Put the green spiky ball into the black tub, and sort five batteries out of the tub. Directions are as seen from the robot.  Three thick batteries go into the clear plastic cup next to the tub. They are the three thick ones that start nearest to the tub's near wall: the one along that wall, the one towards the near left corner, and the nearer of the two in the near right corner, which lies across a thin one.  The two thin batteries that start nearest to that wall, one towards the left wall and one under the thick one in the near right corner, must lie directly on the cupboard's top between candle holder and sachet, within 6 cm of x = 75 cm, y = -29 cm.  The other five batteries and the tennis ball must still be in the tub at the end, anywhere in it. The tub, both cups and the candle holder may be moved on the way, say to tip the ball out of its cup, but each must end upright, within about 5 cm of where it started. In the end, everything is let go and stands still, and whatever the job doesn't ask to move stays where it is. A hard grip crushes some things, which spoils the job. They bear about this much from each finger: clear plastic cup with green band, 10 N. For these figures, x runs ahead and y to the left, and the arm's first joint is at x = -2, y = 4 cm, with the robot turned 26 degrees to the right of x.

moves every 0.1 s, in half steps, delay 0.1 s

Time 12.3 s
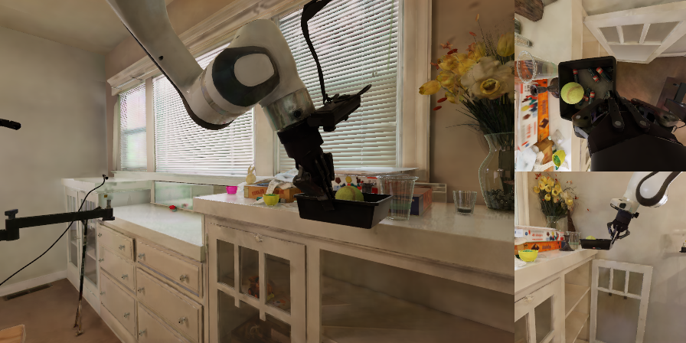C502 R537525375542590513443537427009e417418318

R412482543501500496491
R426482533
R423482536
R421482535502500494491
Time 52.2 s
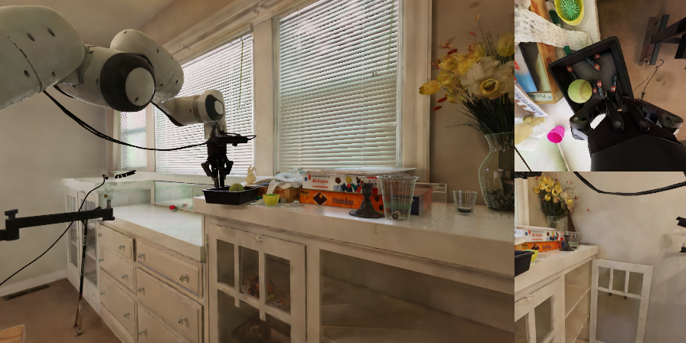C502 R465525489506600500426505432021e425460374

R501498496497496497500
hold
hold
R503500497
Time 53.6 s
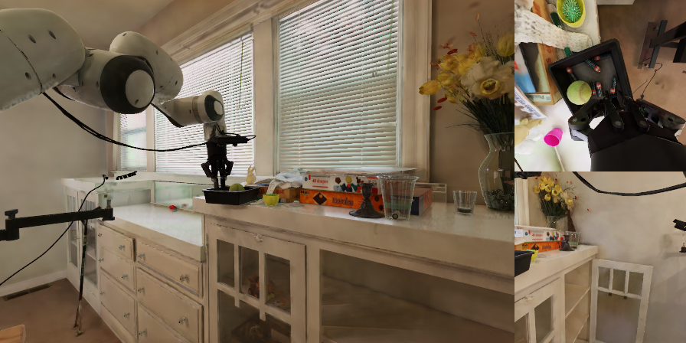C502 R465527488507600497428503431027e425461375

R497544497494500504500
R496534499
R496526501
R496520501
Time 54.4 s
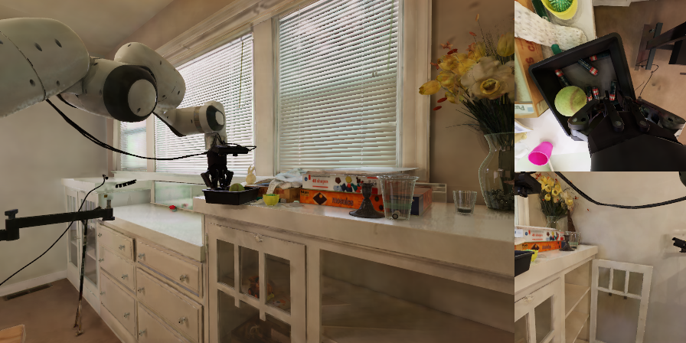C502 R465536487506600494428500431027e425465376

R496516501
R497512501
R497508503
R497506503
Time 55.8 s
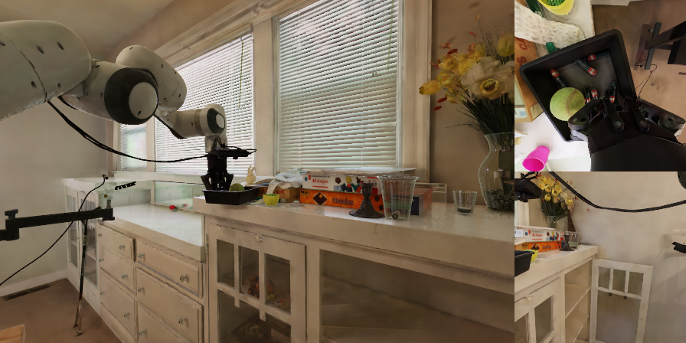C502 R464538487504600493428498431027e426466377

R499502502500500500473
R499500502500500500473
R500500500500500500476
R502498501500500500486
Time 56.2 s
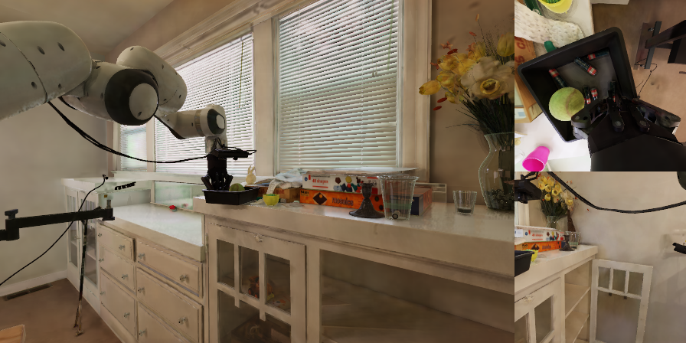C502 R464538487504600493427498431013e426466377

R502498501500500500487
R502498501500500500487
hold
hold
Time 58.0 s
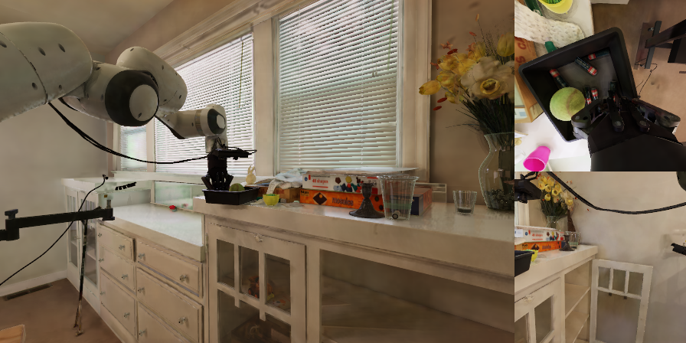C502 R464538487504600493427498431013e426465377

R496406499510502495490
R498380493513504494490
R522390474515514495490
R542414454514524497490
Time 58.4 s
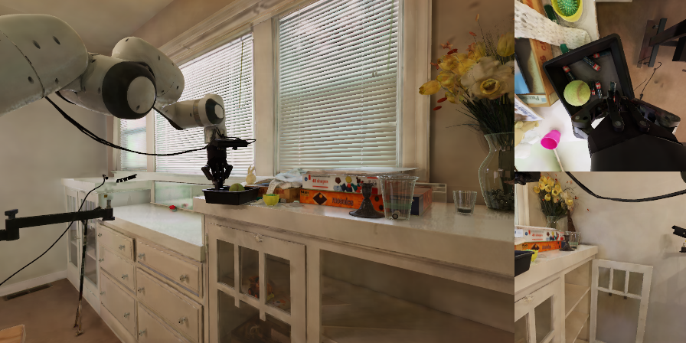C502 R465524489507600500427505432013e426461374

R544452450511524500490
R555478441511528500490
R558492438513530500490
R564496434513534500490
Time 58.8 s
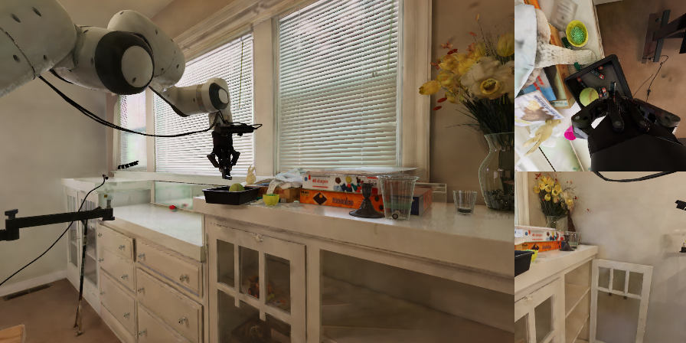C502 R474516484509600505419510442013e428452368

R544496442510526502490
R546492438510528502490
R550490437511532500490
R560490432513536498490
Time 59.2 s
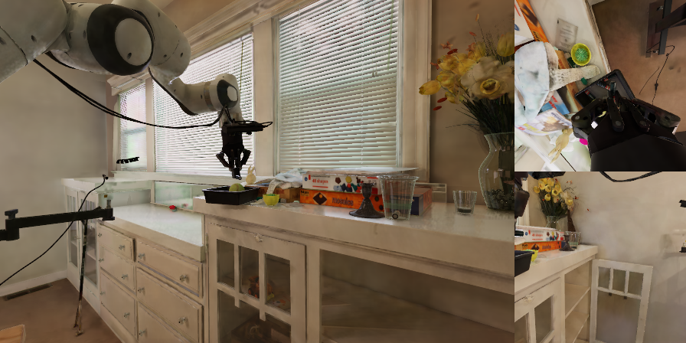C502 R483516479509599508413512452013e431447362

R546492442509528499490
R550492439511528500490
R554490439511532500490
R564490434513536498490
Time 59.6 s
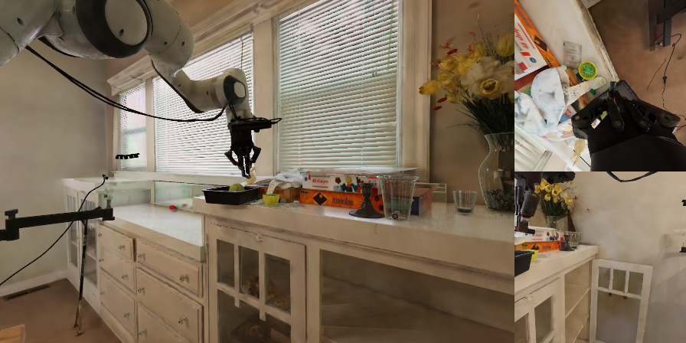C502 R493514472511599512407514467013e432442356

R546492442511528500490
R549492441511528500490
R551492440513532498490
R564490434513536498490
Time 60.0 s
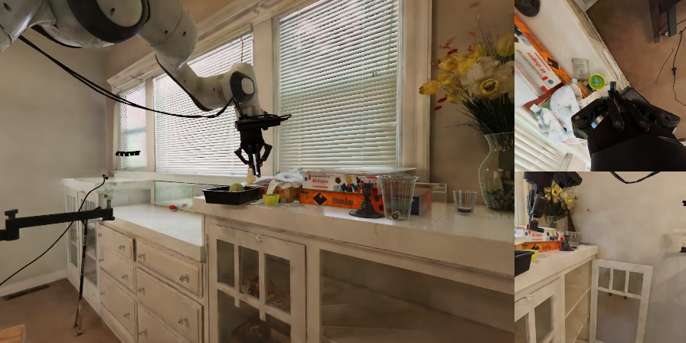C502 R503512466513598515403516481013e433439352

R546492444511528500490
R549492441511528500490
R553490441513532498490
R564490436515536499490
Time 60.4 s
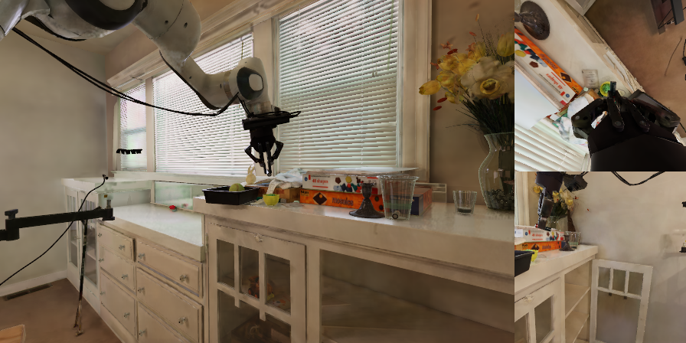C502 R511511461516597518402517493013e434438349

R546492444511528500490
R549492441511530500490
R553490442513532500490
R563490438515536499490
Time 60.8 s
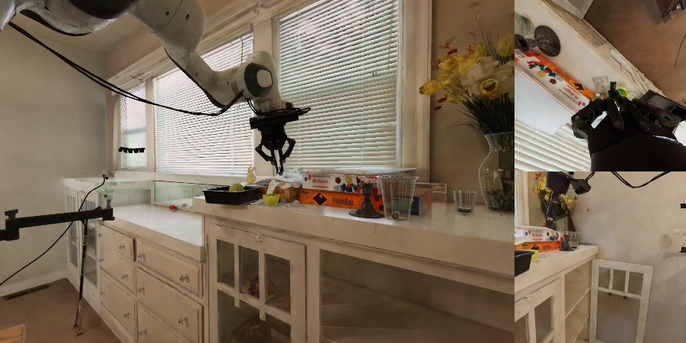C502 R522509454519596520402518510013e435436346

R547492447513528500490
R550492444513528500490
R553492442513532498490
R563490438515536499490
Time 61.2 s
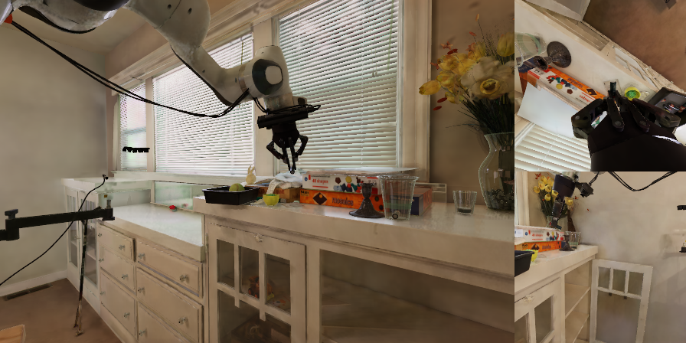C502 R531508448523595523404517524013e437436344

R545492446511528500490
R548492445513528500490
R555490443513532498490
R565488438515536499490
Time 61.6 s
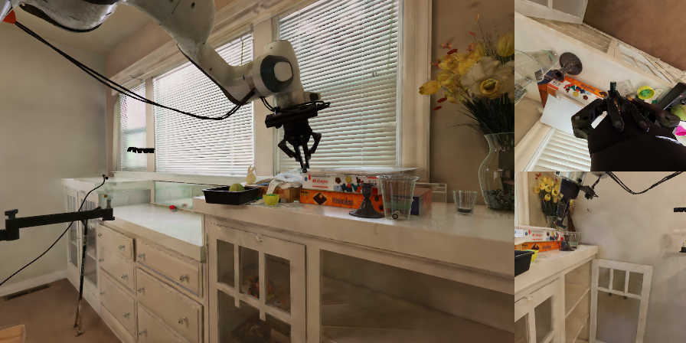C502 R540506442527593524409516537013e438436342

R548490449513528500490
R552490449513528500490
R559488449515532499490
R572486443516536497490
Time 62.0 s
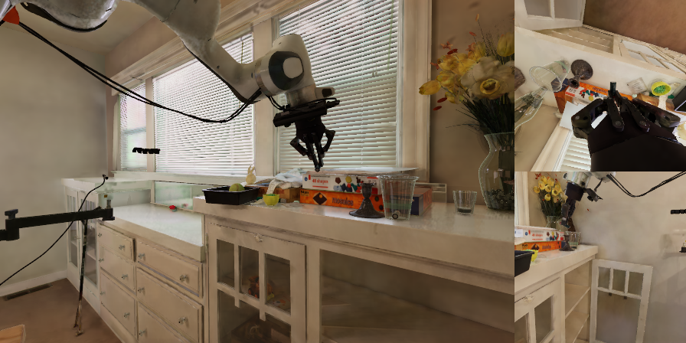C502 R548505436530592524414515549013e439436340

R557490455513528498490
R561490454513528498490
R567490456515532499490
R579490452517536500490
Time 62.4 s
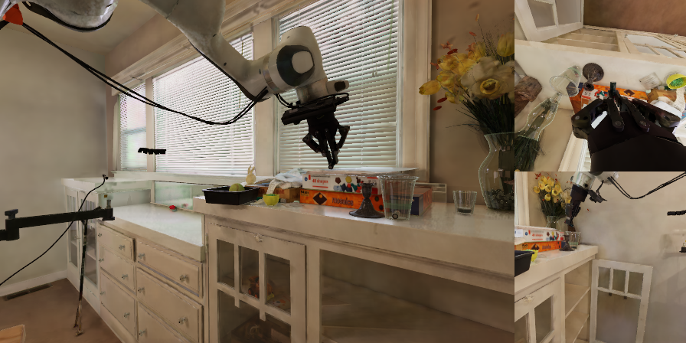C502 R557503429534591524422513561013e440436339

R565496462515528499490
R571498462515528499490
R576496459515530499490
R586494455516534497490
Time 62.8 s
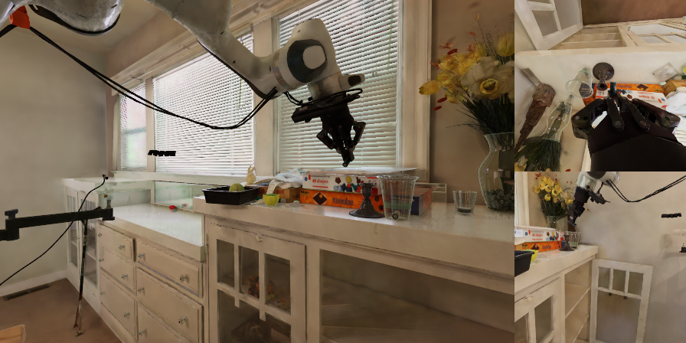C502 R567501422538589524432509573013e443438338

R570496464513528498490
R575502468513524498490
R575506474511520498490
R578508473511520498490
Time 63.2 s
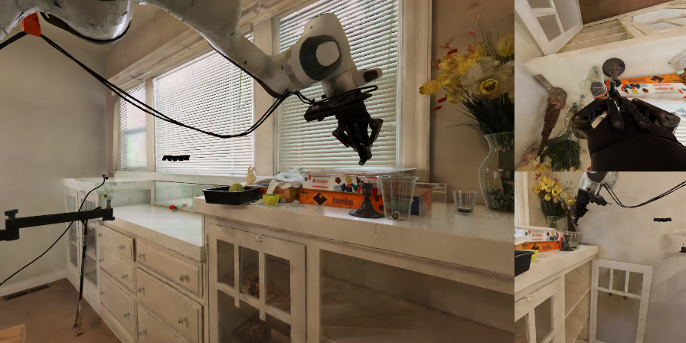C502 R576500417541588524441506580013e447442339

R575510474509518499490
R561510479508514501490
R550510484506510500490
R543510488506508502490
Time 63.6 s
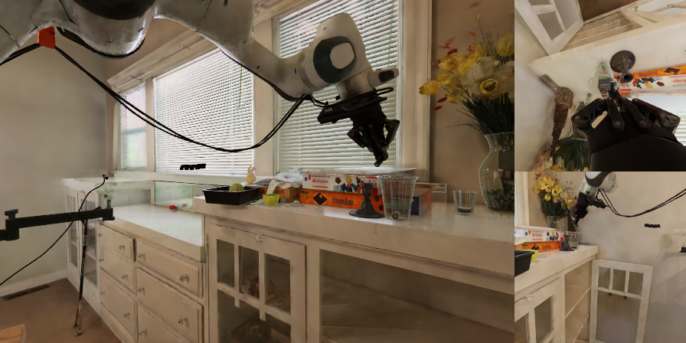C502 R583501414543587524445504584013e451447339

R538510488504508501490
R534508489504506501490
R532508488504506501490
R532508488504506501490
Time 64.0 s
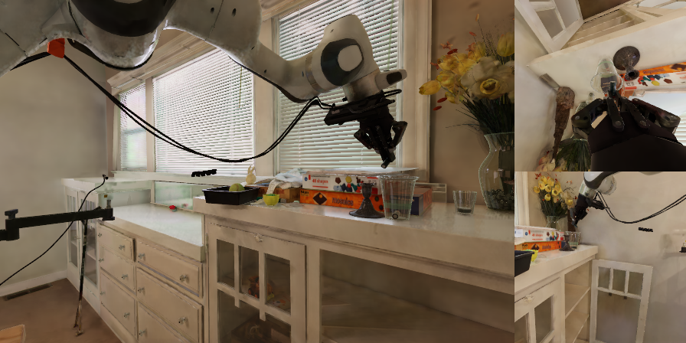C502 R588502414544587524446504584013e454452340

R531508486504506501490
R528508487504506501490
R522508487
R517506489
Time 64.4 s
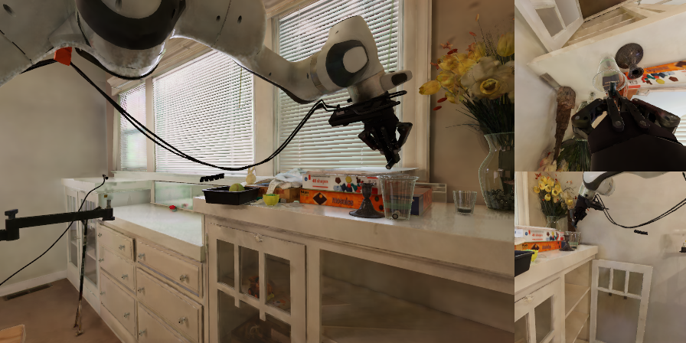C502 R590503414544587524447503585013e456455341

R513504488
R510502489
R509502488
R507504488
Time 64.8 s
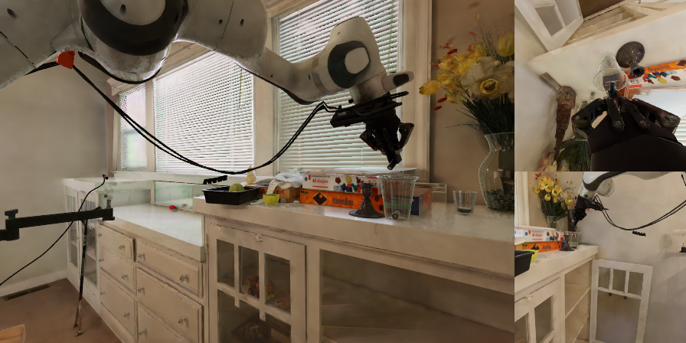C502 R591503414544587524447503585013e457456341

R507504488
R506504489
R502502494
hold
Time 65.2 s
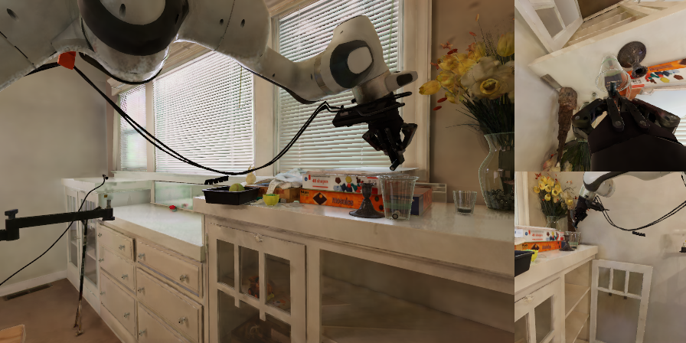C502 R592503412544587524449502586013e457456341

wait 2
R502518501498498499490
R506536500496498501490
R509554499
R513560500494498500490
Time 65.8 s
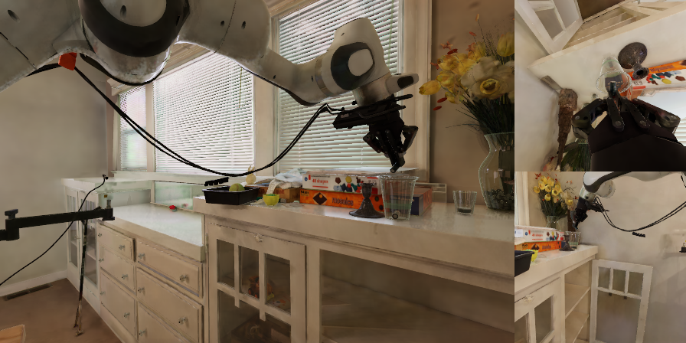C502 R592507412542587523449502586013e458458341

R515548501
R516538502
R516528504498498495490
R514522503498498495490
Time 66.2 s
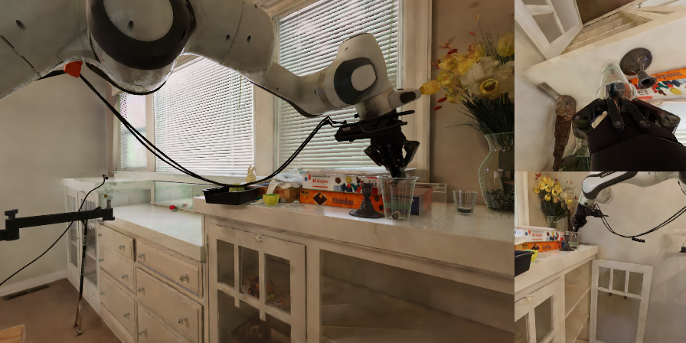C502 R593514412541589522449502586013e459461342

R514516503498498495490
R514514503498498495490
R514514503498498493490
R514516503498498493490
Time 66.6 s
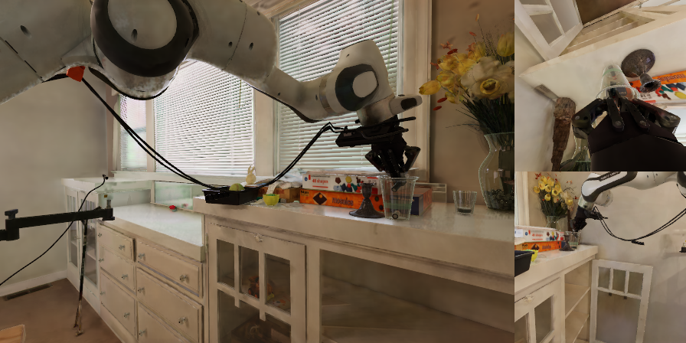C502 R593518412541589522449502586013e460463342

R512516502498498493490
R510512502498498495490
R508506501498498495490
R508500501498498495490
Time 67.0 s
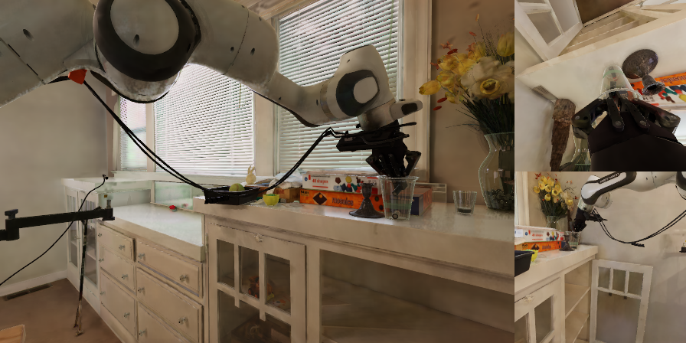C502 R594520412541589522449502586013e461464342

R508498501498498495490
R508496501498498495490
R508498501498498495490
R508500501498498495490
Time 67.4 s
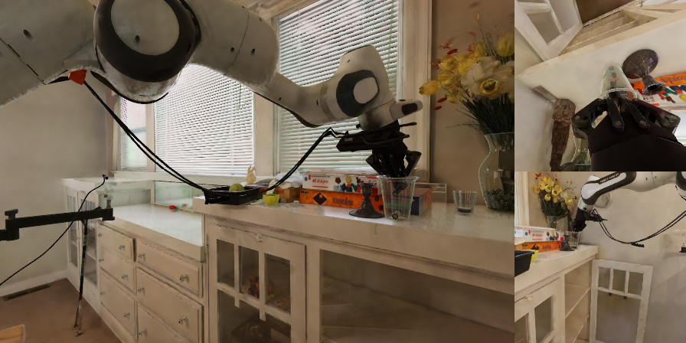C502 R594520412541588522449502586013e461464342

R506500502
hold
hold
hold
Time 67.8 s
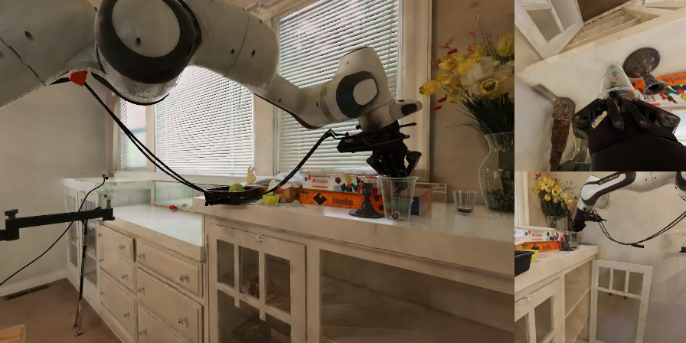C502 R595520413542588522449503586013e461464343

hold
hold
hold
hold
R499500497500498500514
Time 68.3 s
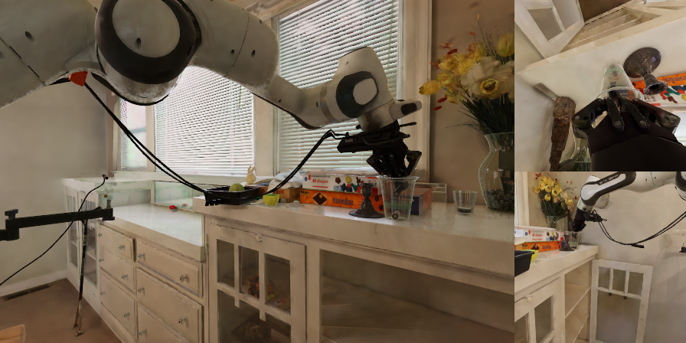C502 R595519413543588521449504586013e461464343

R499500497500500500507
R499500497500500500507
hold
hold
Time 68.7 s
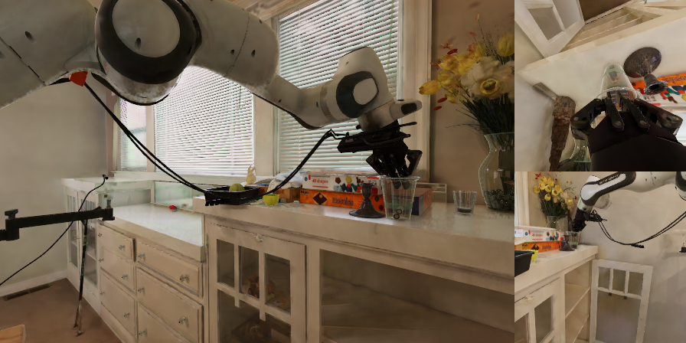C502 R595519413543588522448504586020e461464343

hold
hold
hold
hold
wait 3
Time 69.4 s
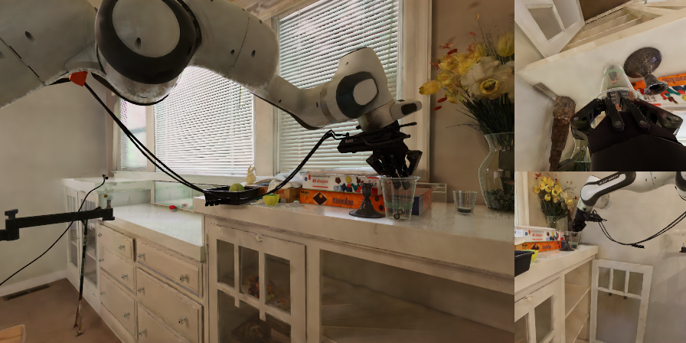C502 R595520413543588522448504586020e461464343

hold
R489472496
R482446491
R468420488
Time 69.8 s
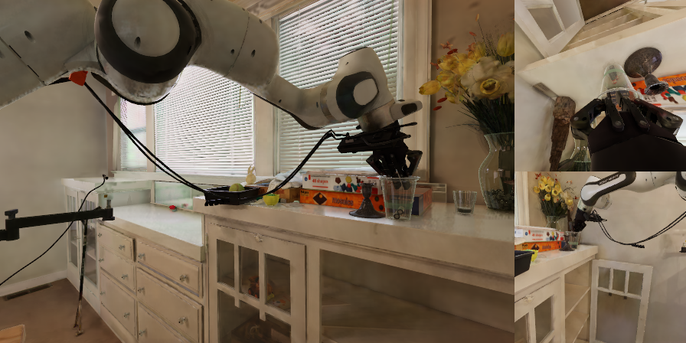C502 R595518412544587522448504586020e460462342

R456404486
R434426502497496508500
R412454519496492511500
R397486537493488512500
